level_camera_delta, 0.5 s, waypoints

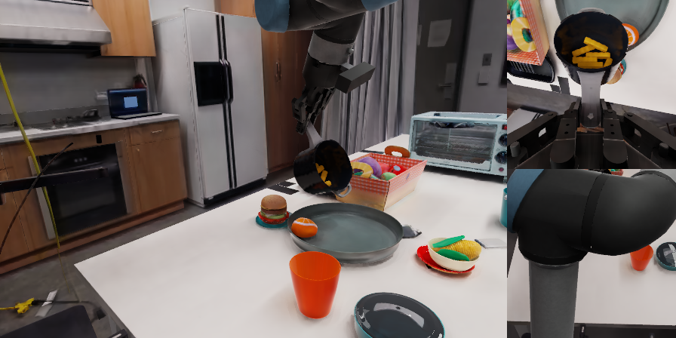R 111 95 688, -18 86 48, -69 24 -68, 22. Camera 356, -1 27 96, 100 5 0

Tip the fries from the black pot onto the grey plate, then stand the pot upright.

R513506482518500515478
